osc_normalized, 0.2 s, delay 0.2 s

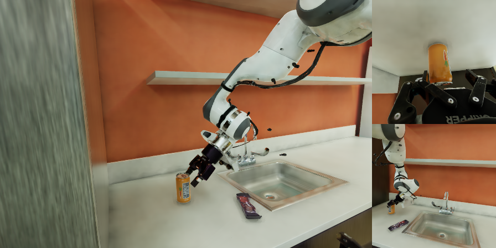R 565 218 82, 5 73 -68, -99 10 3, 84. Camera -54 463 398, 92 -36 -14, -37 -93 -3

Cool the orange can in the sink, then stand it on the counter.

[0.005, 0.028, -0.023, 0.005, 0.004, -0.003, -0.99]
